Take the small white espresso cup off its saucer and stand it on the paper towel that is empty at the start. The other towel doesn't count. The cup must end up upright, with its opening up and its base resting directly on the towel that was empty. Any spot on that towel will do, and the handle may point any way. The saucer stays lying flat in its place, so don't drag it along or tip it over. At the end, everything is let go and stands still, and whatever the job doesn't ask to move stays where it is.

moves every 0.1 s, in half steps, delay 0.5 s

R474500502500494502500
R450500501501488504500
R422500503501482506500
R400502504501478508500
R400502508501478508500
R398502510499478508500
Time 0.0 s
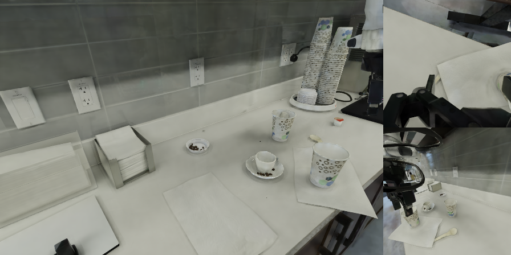C528 R626565383516598493438505422088e652455282

R399502514499476510500
R399502516499476510500
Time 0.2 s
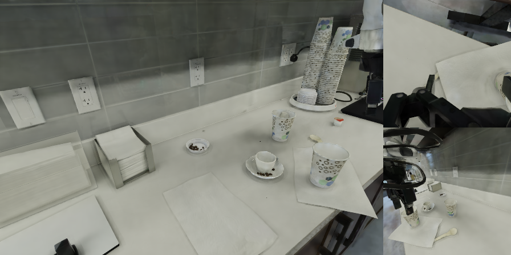C528 R624565382516598494440505420088e652455282

R397504516499476510500
R395506515499476510500
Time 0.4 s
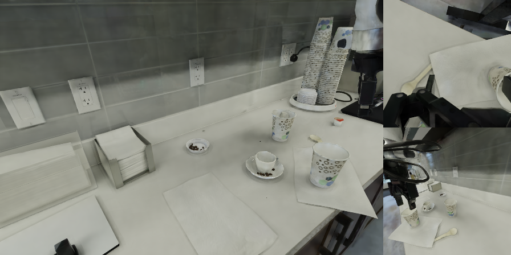C528 R617565382515599495444505417088e652454284

R395508515499476508500
R395512515499476508500
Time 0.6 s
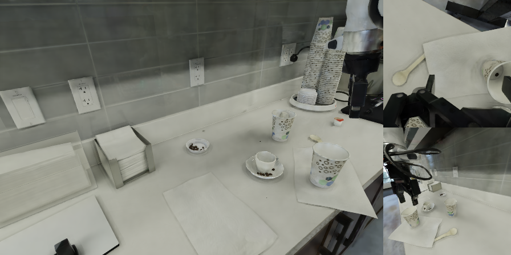C528 R610566381514599496448504414088e651454285

R393516515499476508500
R397518516499478508500
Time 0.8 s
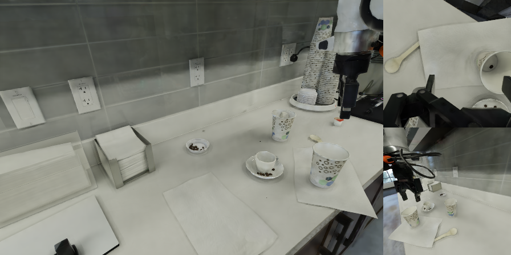C528 R603566382512599497453503412088e650454288

R397526516499476510500
R397534516499476510500
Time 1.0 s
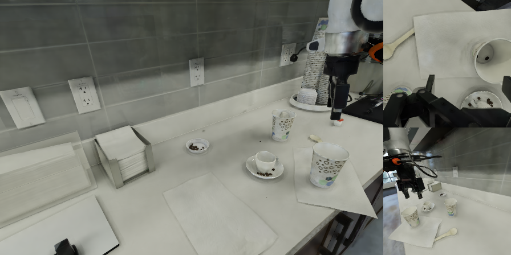C528 R596567382510599498458502409088e648453290

R401536516499476510500
R411546514499478508500
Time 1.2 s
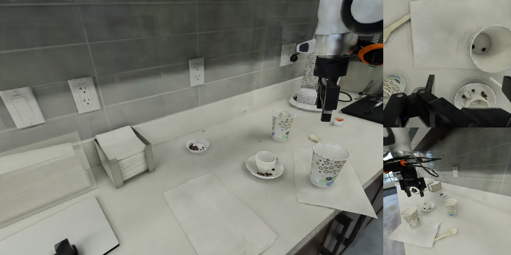C528 R589568382509600499464502407088e646453293

R423548515499480508500
R435546513499482506500
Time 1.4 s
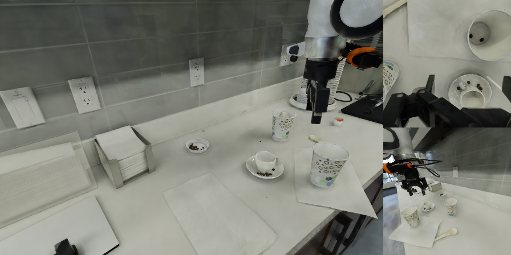C528 R583569382507600499469501405088e643452297

R445540514501484506500
R451532513501486506500
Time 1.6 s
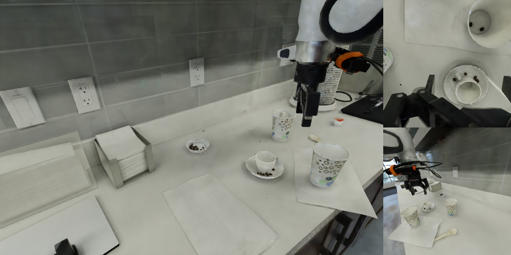C528 R576572383505600500475501403088e640452300

R463518511501490506500
R469516508501494504500
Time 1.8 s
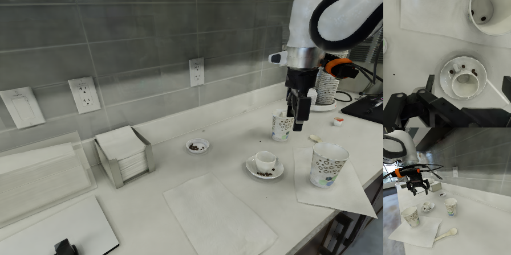C528 R570575383503600500480500402088e636452303

R473514508
R475514508
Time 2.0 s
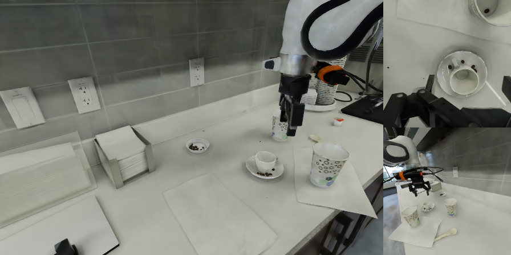C528 R567579383503600500484500401088e632453306

R475516508
R475516508
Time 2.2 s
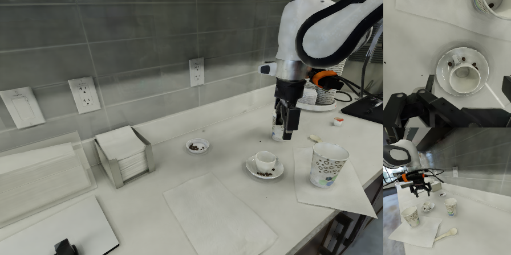C528 R564582383502600500487500401088e630453308

R475516508
R477514507
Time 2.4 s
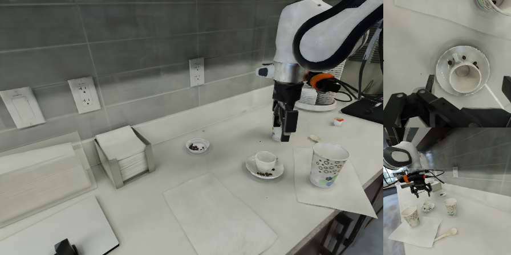C528 R563583384502600500488500401088e629453309

R479508507
R481502507
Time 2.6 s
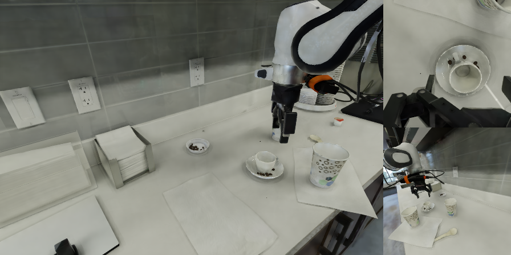C528 R563584384502600500488500401088e628453310

R481498507
R481496507
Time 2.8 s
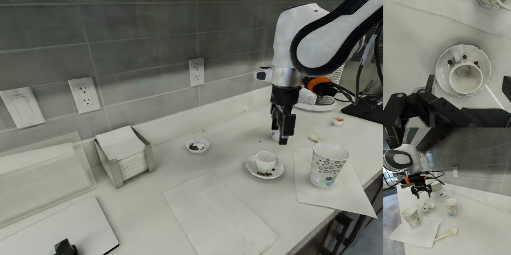C528 R562586384502600500488500401088e627454310

R485498506
R490500503
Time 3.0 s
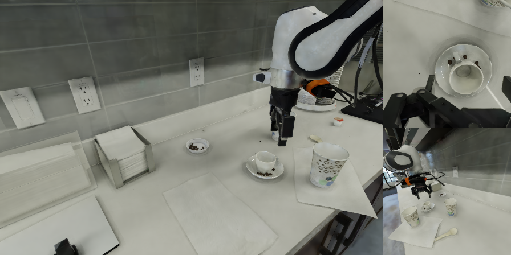C528 R562587384502600500489500401088e626454311

R496502503
hold
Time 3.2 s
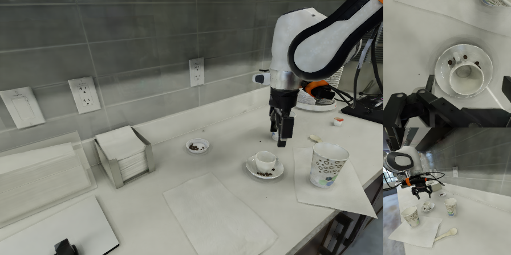C528 R562587384502600500488500401088e625454311

hold
hold
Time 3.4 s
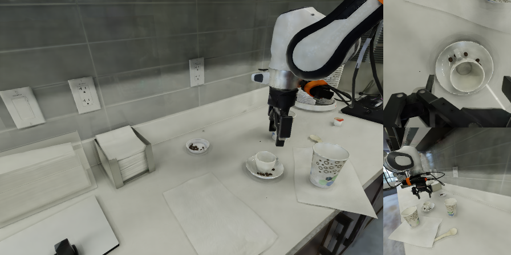C528 R560587384501600500488500401088e625454312

hold
hold
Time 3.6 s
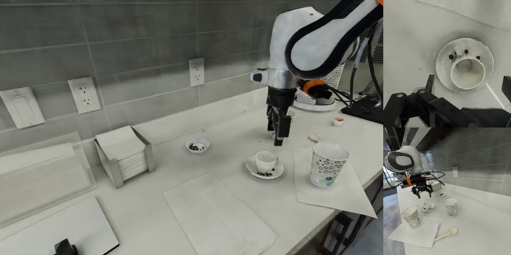C528 R560587384500600500489500401088e625454312

R487516492
R474534485
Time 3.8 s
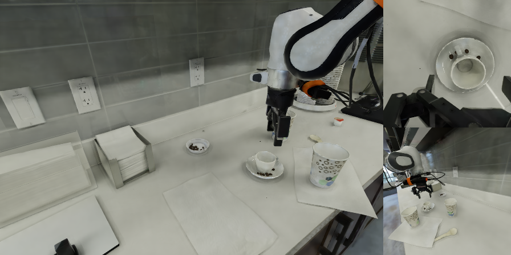C528 R559587385500600500489500401088e624454312

R467556482
R469572480
R480578487
R489574491
R495562497
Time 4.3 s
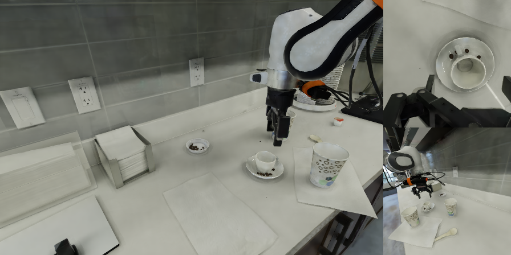C528 R559588384500600500489500401088e624454312

R498540498
R498530498
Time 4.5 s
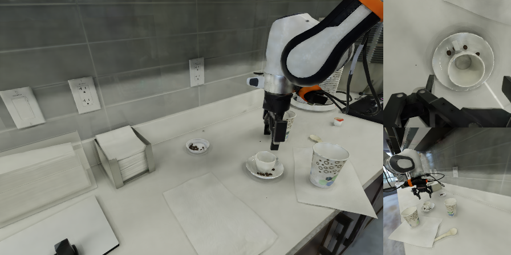C528 R556591383500600500490500400088e621455314

R496522499
R496520499
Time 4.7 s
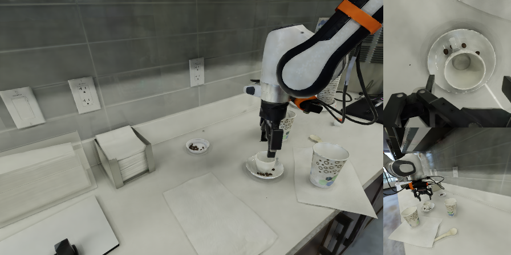C528 R555597382500600500491500400088e618457316

R498520498
R498522498
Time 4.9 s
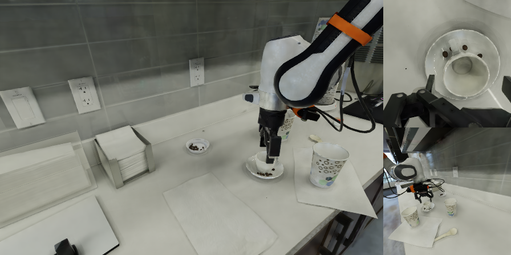C528 R554602382500600500491500400088e615458319

R498522498
R498522498
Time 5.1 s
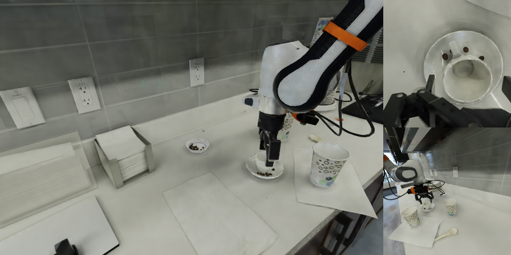C528 R554604382500600500490500400088e613459320

R498516498
R498510498
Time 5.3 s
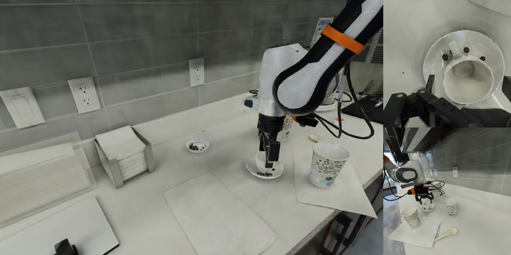C528 R554605382500600500490500400088e612459321

R498504498
R498500498500502502460
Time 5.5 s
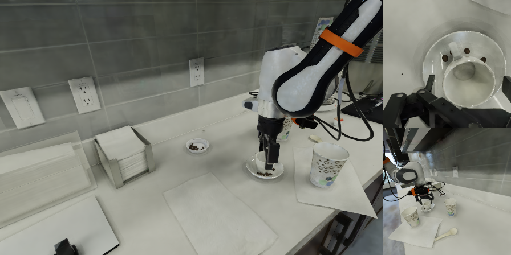C528 R554607382500600500490500400088e611460321

R498500500500502502460
R500500500500502500460
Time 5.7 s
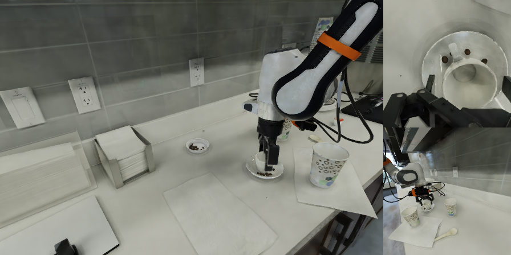C528 R554608382500600500490500401088e611460322

R502500500498502500460
R504500499498502500460
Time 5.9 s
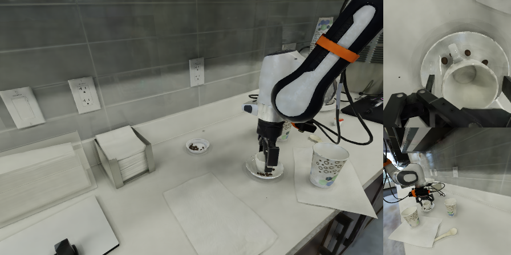C528 R554609382501600500490500401088e610461322

R504500499498502500460
R504500499500500498460
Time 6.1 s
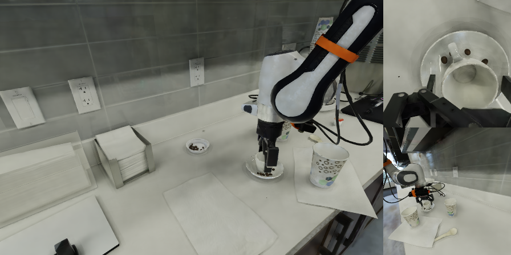C528 R554609382500600500490500401081e610461322

R504500499500500498460
hold
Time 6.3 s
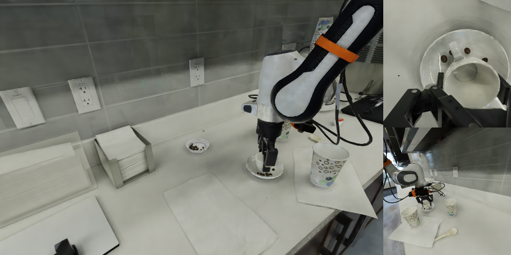C528 R554609382500600500489500401065e610461322

hold
hold
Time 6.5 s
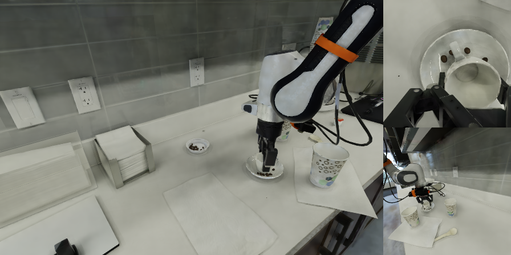C528 R554609382500600500489500401063e610461323

hold
hold
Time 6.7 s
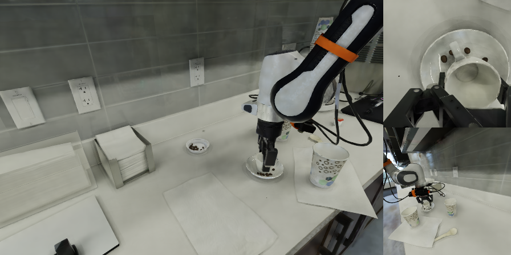C528 R554609382500600500488500401063e610461323

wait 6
R502476498
R500450498
R475424481
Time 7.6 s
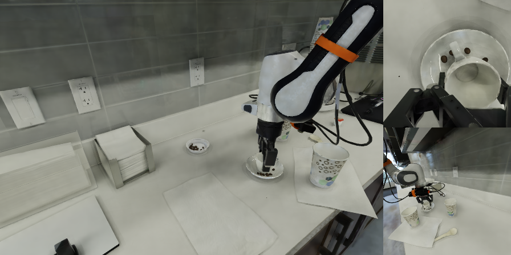C528 R554609382500600500488500401063e610461323

R449400467
R426406450
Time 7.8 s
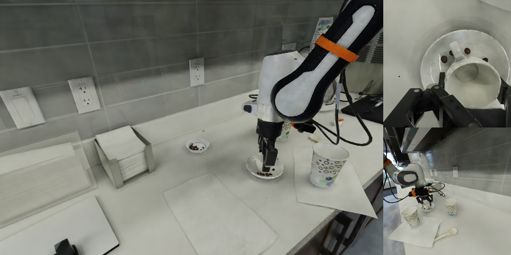C528 R554609382500600500489500401063e610461323

R414422435
R416442433
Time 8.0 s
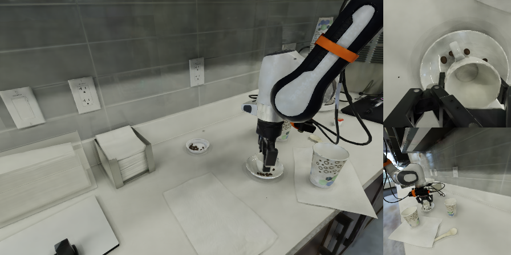C528 R554609381501600500489500401063e610461322

R418462435
R417474439
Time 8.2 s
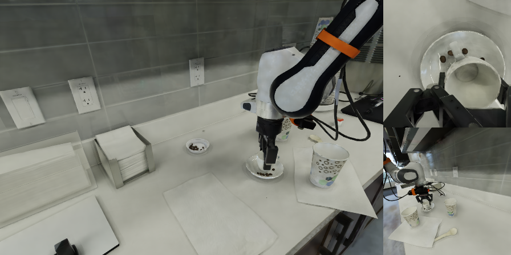C528 R553605381502600499488499401063e612460321

R420478445
R416486445
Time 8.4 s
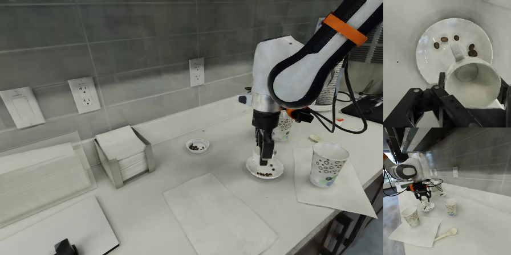C528 R548599378502600499488499401063e614458318

R411494444
R410500446
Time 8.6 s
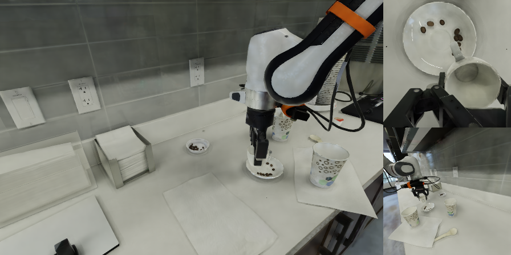C528 R542596373501600499488500401063e614457316

R407510444
R407516444
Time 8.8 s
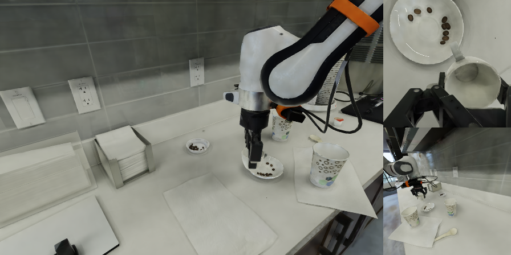C528 R537594368501600500488500401063e613457315

R410518446
R414528451
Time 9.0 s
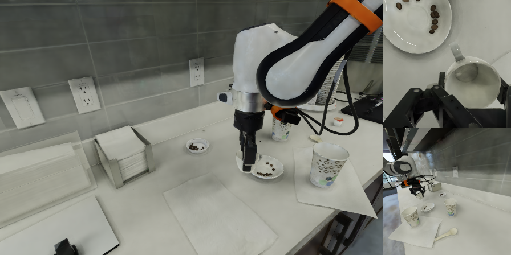C528 R532593364501600500488500401063e612458314

R423534458
R435536467
